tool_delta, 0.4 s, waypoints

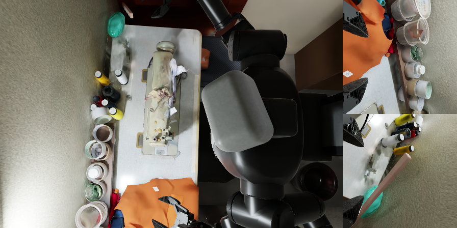R -117 892 622, -72 57 -40, -47 1 88, 92. L -67 950 -243, -82 52 23, 28 2 96, 80. Camera 1113, 0 99 16, 100 0 0

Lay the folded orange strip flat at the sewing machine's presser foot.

L388546457502502497483
